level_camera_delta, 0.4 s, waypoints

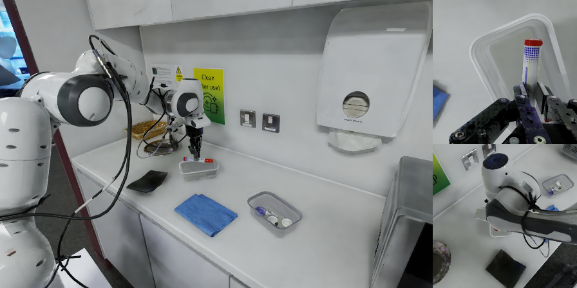R -106 482 907, 0 100 -1, 21 1 98, 17. Camera 574, -2 42 91, 100 4 0

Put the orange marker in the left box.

R498520500500500500483
